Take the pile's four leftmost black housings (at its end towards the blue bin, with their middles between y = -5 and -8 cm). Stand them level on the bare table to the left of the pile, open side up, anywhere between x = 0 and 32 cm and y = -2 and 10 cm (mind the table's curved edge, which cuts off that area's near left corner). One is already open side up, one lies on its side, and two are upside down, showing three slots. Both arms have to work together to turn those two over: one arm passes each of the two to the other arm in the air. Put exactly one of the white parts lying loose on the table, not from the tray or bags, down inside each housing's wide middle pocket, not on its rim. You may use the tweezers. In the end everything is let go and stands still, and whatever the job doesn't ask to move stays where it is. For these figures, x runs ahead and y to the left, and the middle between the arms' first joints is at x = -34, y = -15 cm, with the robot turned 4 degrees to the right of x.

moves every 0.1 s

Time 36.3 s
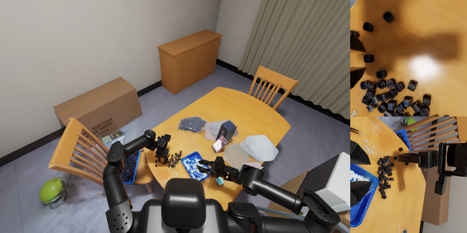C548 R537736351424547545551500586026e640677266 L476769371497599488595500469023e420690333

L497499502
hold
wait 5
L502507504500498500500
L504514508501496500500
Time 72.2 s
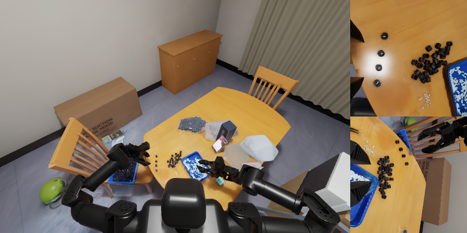C548 R537736351424547545551500586026e640677266 L451758369545588511523500403055e383703291

hold
hold
hold
hold
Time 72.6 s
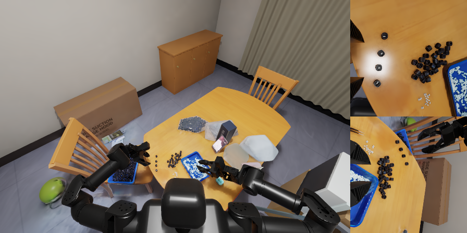C548 R537736351424547545551500586026e640677266 L452758369545588511523500403055e383703291

hold
hold
hold
hold
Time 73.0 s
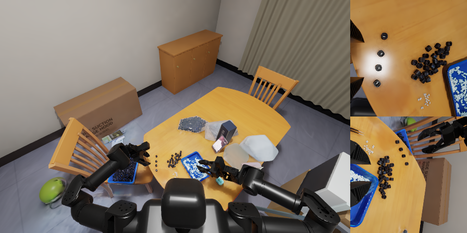C548 R537736351424547545551500586026e640677266 L452758369546588511523500403055e383703291

hold
hold
hold
hold
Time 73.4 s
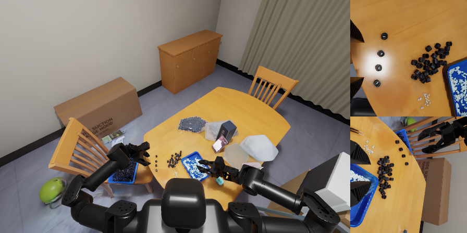C548 R537736351424547545551500586026e640677266 L452758369546588511523500403055e383702291

done
